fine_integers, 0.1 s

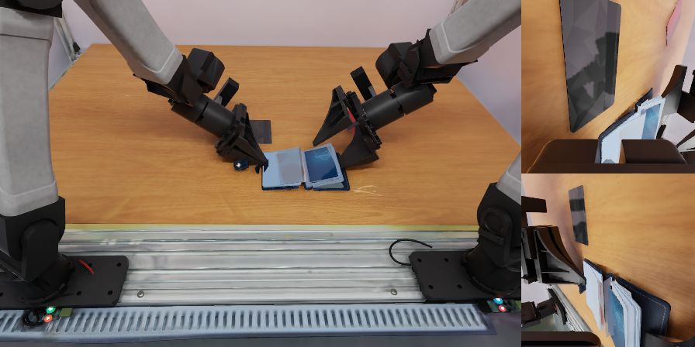R 227 -117 42, 0 80 -61, -4 -61 -79, 74. L 239 5 14, -7 -81 -58, 4 -58 81, 0. Camera -196 31 425, 70 -3 -71, -3 -100 2
22695,-11701,4226,-22212,437,266,7400,23882,542,1407,21903,-16,-997,0

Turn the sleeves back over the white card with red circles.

22769,-11113,5747,-22150,310,219,7384,24555,911,760,22238,234,-741,172
